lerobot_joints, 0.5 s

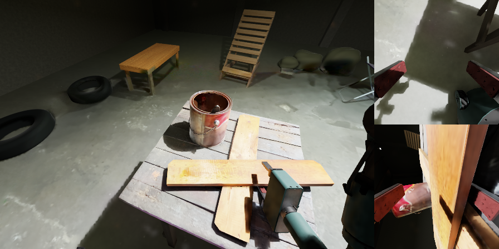R joints 30 101 89 117 10 -92 97, 630 -265 55, 93 -1 -38, -38 1 -93, 86. L joints -84 -89 105 -104 19 46 -21, 467 410 -307, 44 1 -90, -2 -100 -2, 86. Base. Camera 346 -2 553, 74 -1 -67, 0 -100 0
{"right_j1.pos": 30.4, "right_j2.pos": 101.0, "right_j3.pos": 88.7, "right_j4.pos": 117.1, "right_j5.pos": 9.9, "right_j6.pos": -92.4, "right_j7.pos": 96.7, "right_grip.pos": 100, "left_j1.pos": -83.7, "left_j2.pos": -89.0, "left_j3.pos": 105.5, "left_j4.pos": -103.9, "left_j5.pos": 18.9, "left_j6.pos": 45.6, "left_j7.pos": -20.6, "left_grip.pos": 100, "forward.pos": 0.0, "left.pos": 0.0, "turn_left.pos": 0.0}

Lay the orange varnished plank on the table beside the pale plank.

{"right_j1.pos": 31.7, "right_j2.pos": 100.6, "right_j3.pos": 88.8, "right_j4.pos": 116.7, "right_j5.pos": 9.5, "right_j6.pos": -90.9, "right_j7.pos": 96.3, "right_grip.pos": 34, "left_j1.pos": -83.7, "left_j2.pos": -89.0, "left_j3.pos": 105.5, "left_j4.pos": -103.9, "left_j5.pos": 18.9, "left_j6.pos": 45.6, "left_j7.pos": -20.6, "left_grip.pos": 100, "forward.pos": -0.1, "left.pos": 0.1, "turn_left.pos": 0.0}
